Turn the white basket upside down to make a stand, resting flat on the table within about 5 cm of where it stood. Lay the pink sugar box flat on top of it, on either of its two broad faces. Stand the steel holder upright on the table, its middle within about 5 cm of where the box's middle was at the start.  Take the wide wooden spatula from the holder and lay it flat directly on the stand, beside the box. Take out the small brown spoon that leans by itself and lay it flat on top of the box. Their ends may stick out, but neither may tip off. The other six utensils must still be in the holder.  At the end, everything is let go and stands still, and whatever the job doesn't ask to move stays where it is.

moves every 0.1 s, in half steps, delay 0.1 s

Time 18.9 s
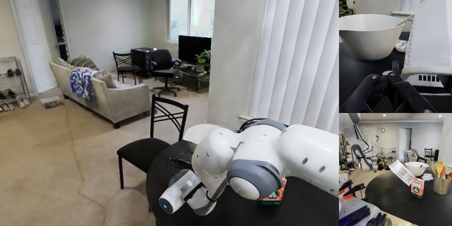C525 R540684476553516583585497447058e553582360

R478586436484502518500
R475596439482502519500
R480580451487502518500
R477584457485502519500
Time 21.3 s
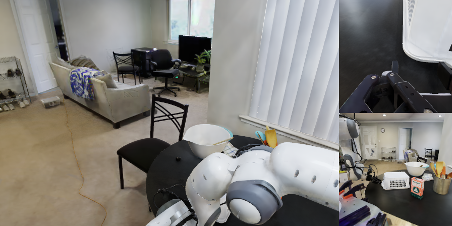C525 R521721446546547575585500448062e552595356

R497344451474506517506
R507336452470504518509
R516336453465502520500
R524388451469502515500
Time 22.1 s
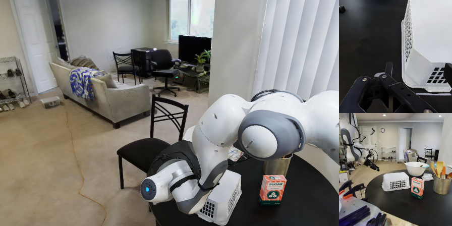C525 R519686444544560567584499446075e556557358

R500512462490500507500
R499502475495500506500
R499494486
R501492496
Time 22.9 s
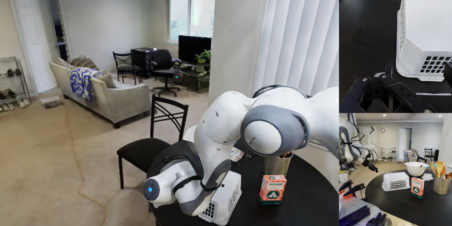C525 R520687440542565564584499446075e557554357

R496504502
R496504502
R497504503
R497504503
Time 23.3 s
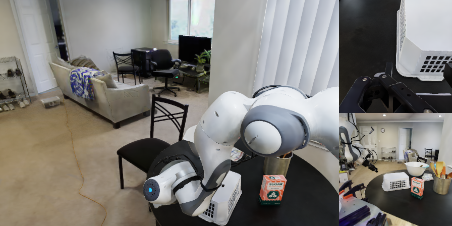C525 R520688439542565564584500445075e556554357

R499504504
R499504504
R497504503
R497504503
R497504503
R497504503
R497502503
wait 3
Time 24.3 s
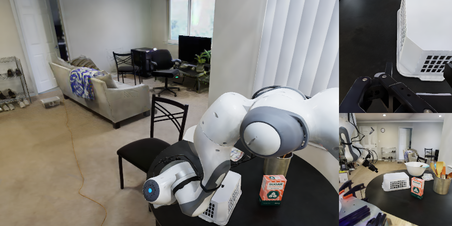C525 R520688440542565564584500445075e556554357

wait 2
R531476504490512502500
R561452510478524504500
R587446515470530505500
R601444517468530506500
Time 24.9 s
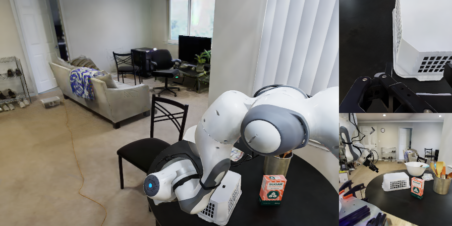C525 R523687441545567559580499440075e558553359

R602452507469526507500
R602464496469524510500
R599472488469524513500
R594476486469522515500
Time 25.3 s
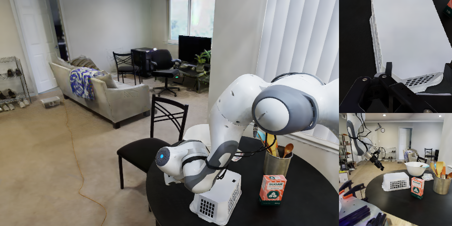C525 R538681447551575542569494428075e567546365

R594476489472522518500
R595476492474520519500
R595476492475520521500
R566478487481514515500
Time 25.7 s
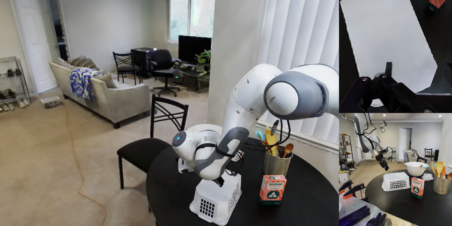C525 R553680449550583526559490420075e577542370

R565480486482514516500
R566480485482516519500
R576480488482518522500
R563480490485512519500
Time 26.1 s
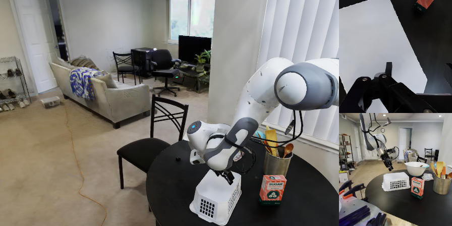C525 R564679450546588515551488415075e585538373

R569478493487512520500
R570480492488514522500
R576478491488518525500
R562480489489514520500
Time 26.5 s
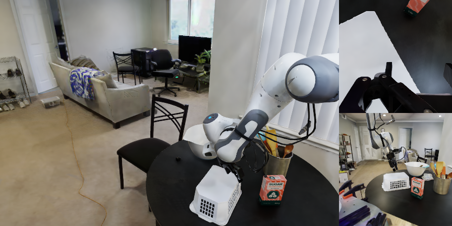C525 R576678453540592506543488410075e593536375

R565478492491514522500
R566480493492514523500
R575480496495516526500
R561480493497512521500
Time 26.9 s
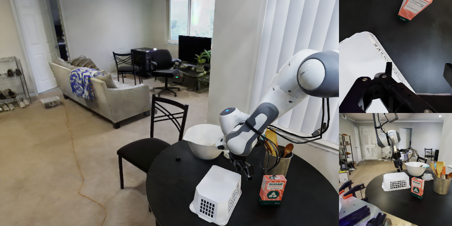C525 R587677455531595499534488407075e602534376

R563480493497514521500
R566480493498514523500
R572480496500516524500
R558480493501512520500
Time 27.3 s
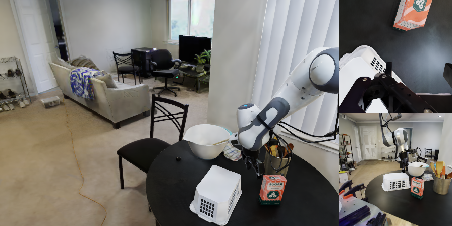C525 R600677457521598496524491403075e611533377

R562482495501514520500
R562484498502516521500
R565486500505516521500
R557486498505512518500
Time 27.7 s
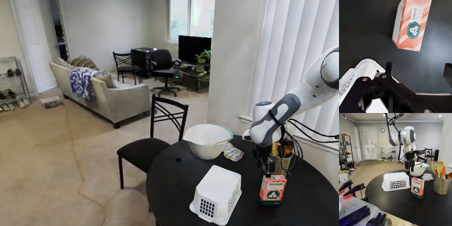C525 R611676459514599495515493401075e618532377

R548494495505510515500
R534502493505508515500
R522506493505506513500
R515508495505506513500
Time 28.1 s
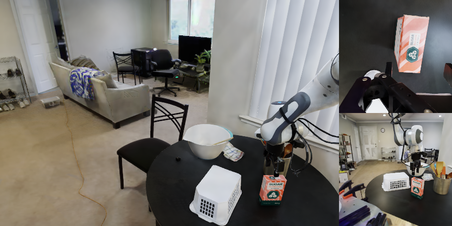C525 R620677460508600497507496400075e625532377

R511510497503504511500
R507508495503502511500
R506508497505500510500
R507506498505500510500
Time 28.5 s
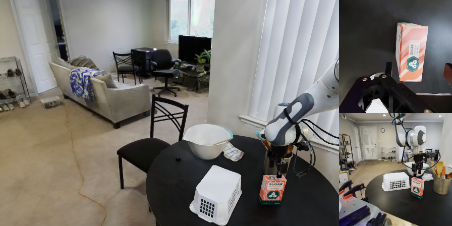C525 R624679461504600498502498400075e628533377

R506506497503500508500
R506506497503500508500
R500502497502498507500
R496500496502498507500
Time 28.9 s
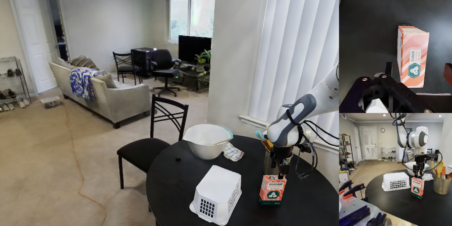C525 R626680461503600499499499400075e629534378

R491498498503496506500
R490496499503496506500
R490496496503496506500
R491496495502496504500
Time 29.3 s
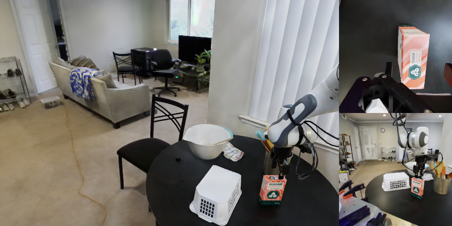C525 R626680461502600499499499400075e630534378

R494496495502496504500
R497496494
R498496496
R501496496
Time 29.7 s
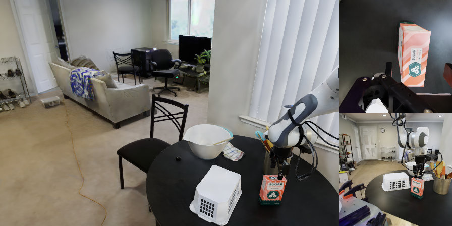C525 R625681461500600500501500400075e631534378

R500494497
R500494497
R500494497
R500494497
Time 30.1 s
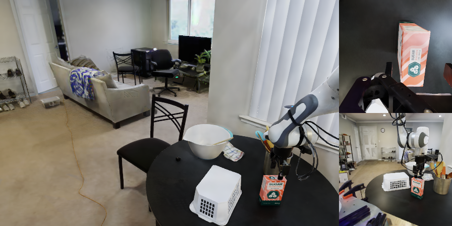C525 R625680461500600500501500400075e631534377

R501496499
hold
hold
hold
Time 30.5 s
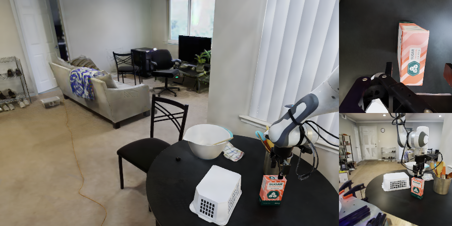C525 R625680460500600500501500400075e631534377

hold
R501518501
R500534503
R500552506499502499492
R500570508500502500492
R502574513501502499491
R504574517
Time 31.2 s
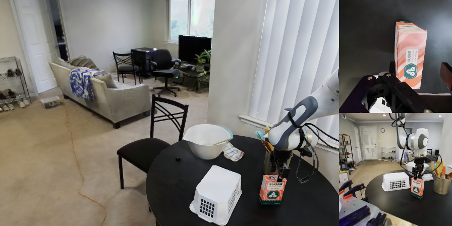C525 R625684459499600499501499400066e631535378

R504560520
R504548522
R504534522501500496495
R504526522501500496495
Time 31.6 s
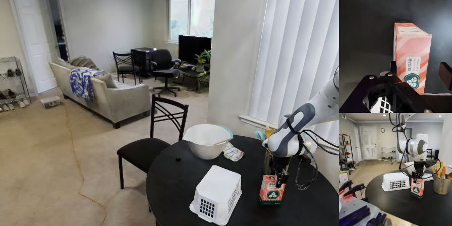C525 R625691458498600499500499400062e632540381

R505520521501500496491
R505518518501500496495
R504518517501500496460
R505518515501500496460
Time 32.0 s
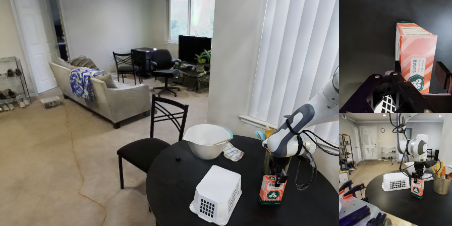C525 R625691459498600500500500400051e632541382

R505516513501500496460
R503514508500500497460
R503514503500502497466
R503514500499502499466
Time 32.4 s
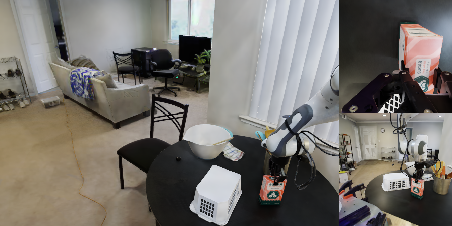C525 R625692461499600500500500400034e631542382

R503514500499502499466
R503514500
R503514500
R503514500
R503514500
R503494500
R503474500
R500458497492512509490
R498440493488522519490
R491424486481532529490
R489414479480536536490
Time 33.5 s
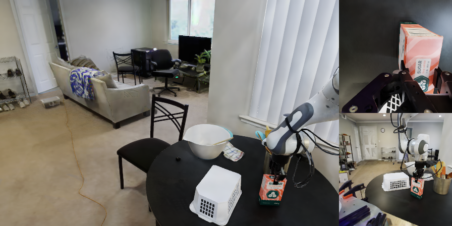C525 R625690461495600498494497400034e633541382

R483410474479536538490
R477412468479534540490
R469418463479534540490
R463420463480534542490
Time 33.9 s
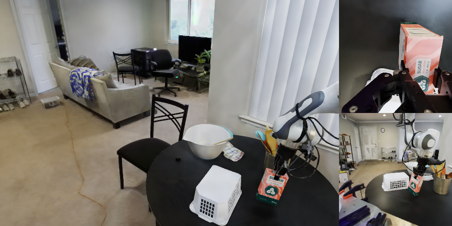C525 R624682458477597491475485404034e641538378

R460422461480534542490
R457422458480532542490
R456424454480532542490
R454424452479534540490
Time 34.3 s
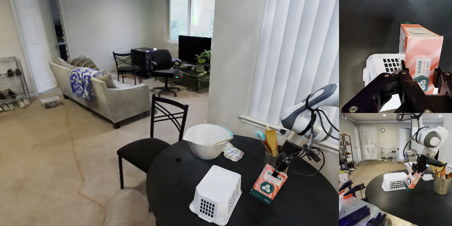C525 R619675455457589489462470413034e648537374

R451426450479534540490
R448426450479536540490
R446428450479536540490
R444430451479536540490
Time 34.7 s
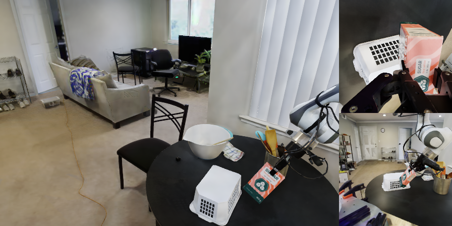C525 R613670450438578490454454424034e653536371

R443432453479536540490
R442434454478536539490
R439440457478536539490
R436444460479536540490
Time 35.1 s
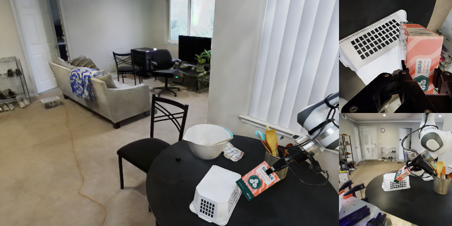C525 R606666445424565497450439439034e658535367

R435450464478536542490
R432458470479538543490
R434466477479538543490
R433474484482538543490
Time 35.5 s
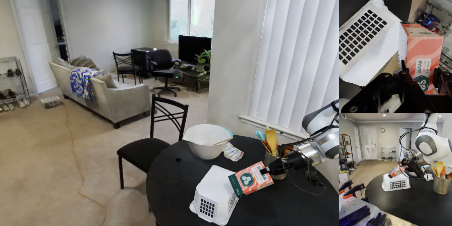C525 R597663440413550506453423456034e662537365

R435482491483538542490
R438488497486540542490
R439494501486540542490
R442496507487540540490
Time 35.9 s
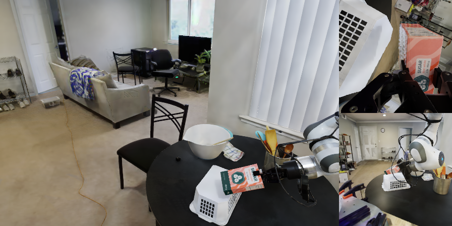C525 R587665438408533520463410476034e669544364

R459488509493530531490
R465488511495528528490
R471486517495526528490
R472484518495526526490
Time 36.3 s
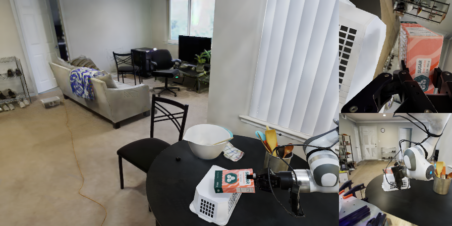C525 R581668437407523530472405487034e674553365

R479478516499520521490
R482478519502518518490
R487476523501518517490
R488476525501518517490
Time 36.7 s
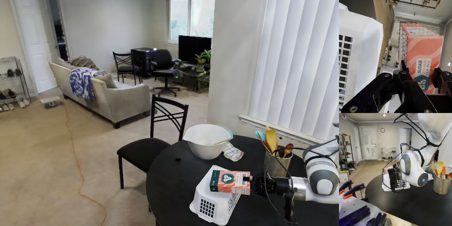C525 R578671437409517537480402494034e677561365

R487478523501518517490
R487478523501518517490
R488478522502518515490
R492474520505514513490
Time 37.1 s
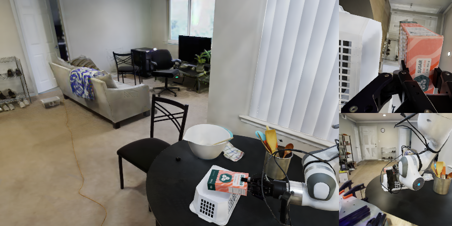C525 R576673438410513542485401498034e679565365

R498470520505510510490
R501466520506508508490
R502462521506508505490
R502462518507506504490
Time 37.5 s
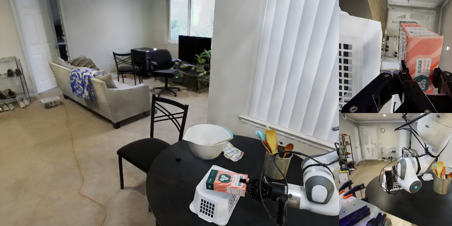C525 R575674438411511544487401500034e680569365

R501460517507506504490
R500466511506504503490
R500478503
R500488494
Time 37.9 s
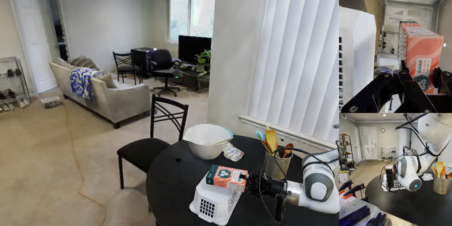C525 R575670441412509547489401497034e680569364

R500496492
R500498494
hold
hold
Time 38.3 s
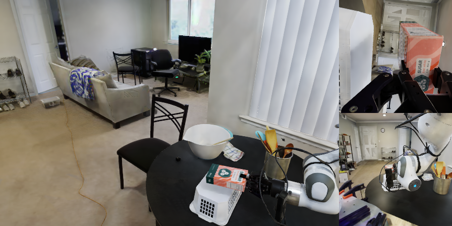C525 R575669440412508548489401497034e681569363

hold
R487516505495508509490
R475536510489518520490
R465564511491516519490
R461584513495512514490
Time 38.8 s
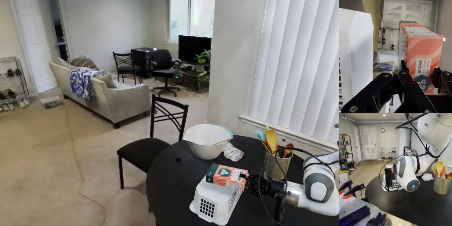C525 R574670441414507551492400501034e681571363

R464594518499508510490
R468588523502506507490
R477566522502504507490
R484556515503502506490e469548531
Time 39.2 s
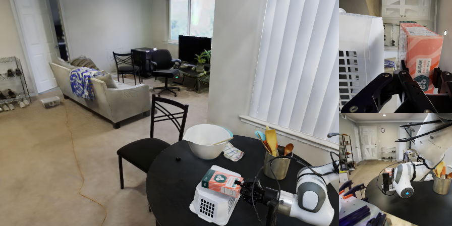C525 R570681442416506554495400503034e680581366

R489550509503502506490e469534531
R492548506
R492544503
R490540502
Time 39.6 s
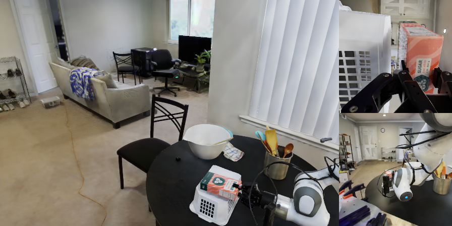C525 R569686443416505554496400503034e677585368

R490538502
R490538499e473522524
R489536498e471518525
R490532496
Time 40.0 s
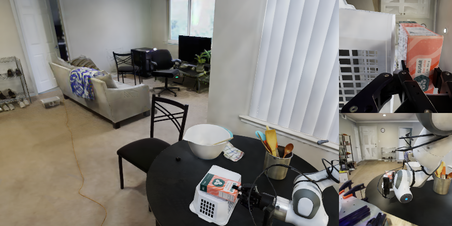C525 R570689444417504555496400503034e675587370

R487526496
R490520496
R493518496
R494518495500500503528e481506515
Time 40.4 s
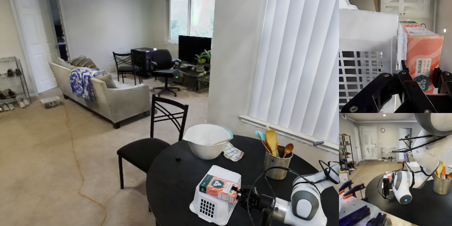C525 R569690444416504555496400502034e673587372

R494518495500500503528e478504518
R493518493501500501528
R494514495500498500520
R497510497499498499511
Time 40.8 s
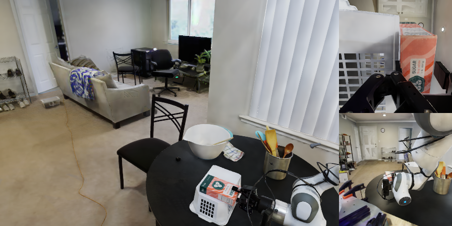C525 R568691443417502555498400501055e672587373

R501508499
R504508498
R504506498
R503504497
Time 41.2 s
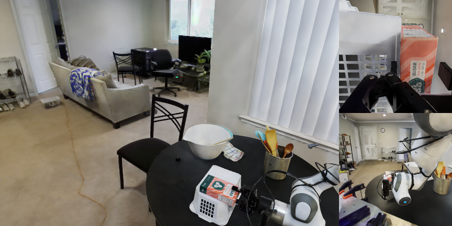C525 R568692443416502555498400501062e671587374

hold
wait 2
R523500483
R550498467
R550496467
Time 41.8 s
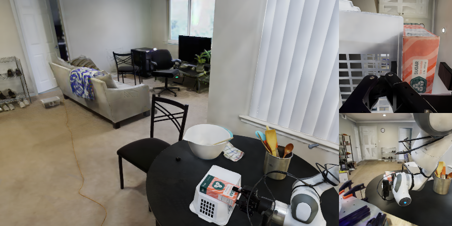C525 R569693443417503555497400502062e671587374

R564480463494490495500
R568466462491480489500
R573450474485468478500
R574438487480462471500
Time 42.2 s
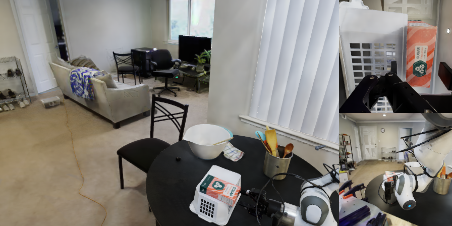C525 R578694440415508553494400505062e673582372

R571432500477460463500
R564434507476458456500
R556440513475460450500
R553446516475462447500
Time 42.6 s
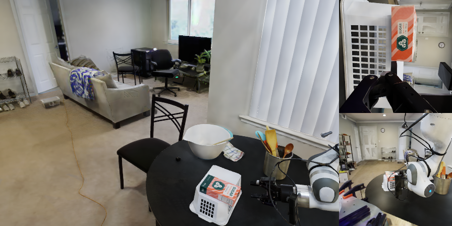C525 R590685443410524537479403512062e669562373

R555452523477466446504
R561456529478470444500
R567462537482474443505
R570466545486478441500
